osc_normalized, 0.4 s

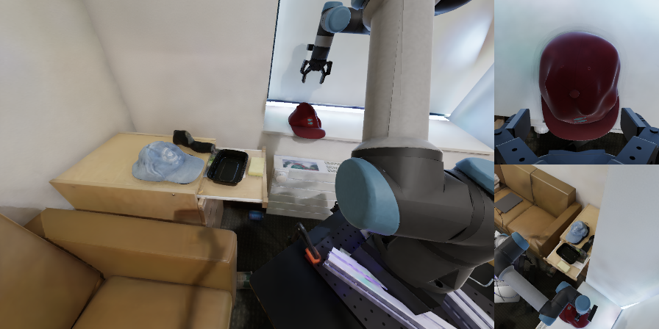R 680 -412 280, 0 -1 -100, -53 -85 0, 85. Camera 73 411 500, 62 -45 -64, -55 -83 5

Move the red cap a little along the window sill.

[0.000, 0.001, -0.002, 0.000, 0.000, 0.000, -1.00]
